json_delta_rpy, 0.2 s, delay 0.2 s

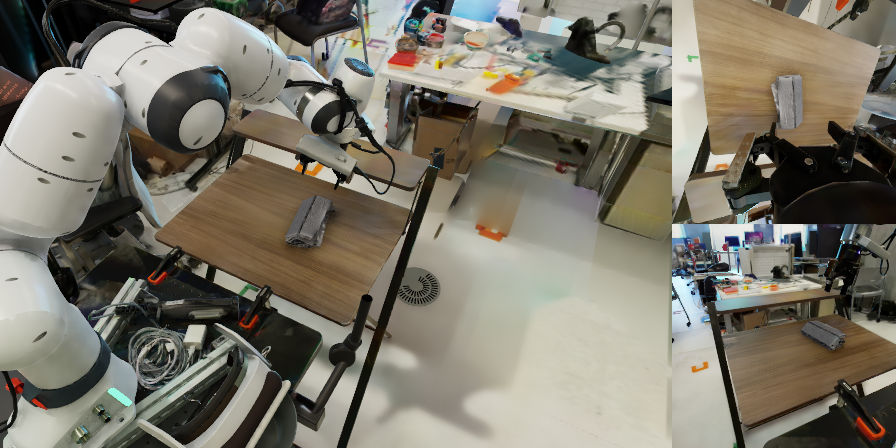R 672 -68 186, -5 28 -96, -17 95 28, 89. Camera -90 -563 946, 60 35 -71, 50 -87 -1

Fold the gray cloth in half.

{"done": true}
